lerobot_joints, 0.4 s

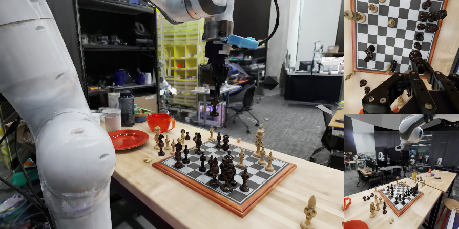R joints -11 -17 14 -121 3 104 -96, 464 38 283, -3 -2 -100, -99 -14 3, 16. Camera -104 -389 395, 64 72 -25, 75 -67 -1
{"j1.pos": -10.5, "j2.pos": -16.9, "j3.pos": 13.7, "j4.pos": -121.4, "j5.pos": 3.4, "j6.pos": 103.6, "j7.pos": -96.2, "grip.pos": 19}

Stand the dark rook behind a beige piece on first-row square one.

{"j1.pos": -7.5, "j2.pos": -24.6, "j3.pos": 16.9, "j4.pos": -129.1, "j5.pos": 7.3, "j6.pos": 105.7, "j7.pos": -88.5, "grip.pos": 0}
